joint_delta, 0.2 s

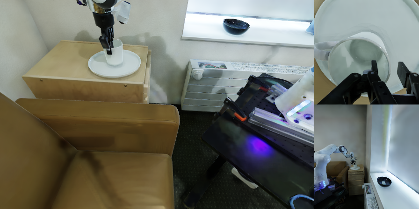R joints 30 58 -9 -66 2 125 -22, 713 304 140, 7 -6 -100, -70 71 -9, 37. Camera 103 627 484, 46 -51 -72, -70 -72 6

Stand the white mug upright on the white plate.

R513357495367490486498540
